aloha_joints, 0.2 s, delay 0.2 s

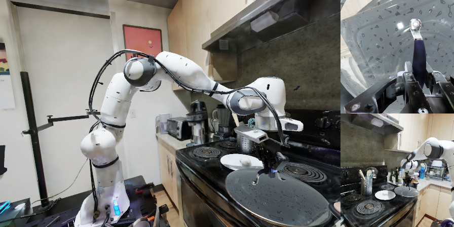R joints -23 24 -14 -98 7 122 -18, 538 -382 102, 1 1 -100, 39 92 1, 19. Camera 12 -668 395, 43 90 -9, 90 -43 -7
[-0.409, 0.415, -0.243, -1.716, 0.127, 2.124, -0.319, 0.22]

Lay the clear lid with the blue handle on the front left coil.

[-0.394, 0.368, -0.241, -1.665, 0.094, 2.027, -0.280, 0.00]
